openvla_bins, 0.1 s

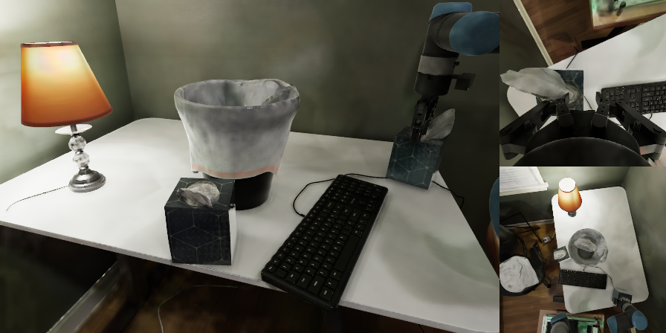R 446 -86 807, 0 90 44, -63 34 -70, 56. Camera 433, 0 -90 -44

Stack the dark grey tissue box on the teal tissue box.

128 127 127 128 128 128 168
